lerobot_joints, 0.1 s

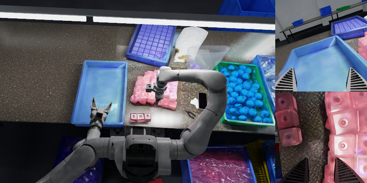R joints 33 -35 -126 -115 72 -60 29, 424 -132 132, -2 0 -100, 99 -10 -2, 59. L joints 168 45 -24 -164 -27 19 34, 368 262 222, 93 0 -36, -12 -95 -30, 119. Camera -124 24 1289, 47 -1 -88, 2 -100 2
{"right_j1.pos": 32.6, "right_j2.pos": -35.0, "right_j3.pos": -125.9, "right_j4.pos": -114.7, "right_j5.pos": 72.2, "right_j6.pos": -60.2, "right_j7.pos": 28.7, "right_grip.pos": 49, "left_j1.pos": 167.6, "left_j2.pos": 45.1, "left_j3.pos": -24.2, "left_j4.pos": -164.4, "left_j5.pos": -26.8, "left_j6.pos": 18.8, "left_j7.pos": 33.8, "left_grip.pos": 99}

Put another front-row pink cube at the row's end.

{"right_j1.pos": 33.2, "right_j2.pos": -34.8, "right_j3.pos": -127.6, "right_j4.pos": -111.7, "right_j5.pos": 68.5, "right_j6.pos": -57.9, "right_j7.pos": 32.4, "right_grip.pos": 49, "left_j1.pos": 167.6, "left_j2.pos": 45.1, "left_j3.pos": -24.2, "left_j4.pos": -164.4, "left_j5.pos": -26.8, "left_j6.pos": 18.8, "left_j7.pos": 33.8, "left_grip.pos": 99}
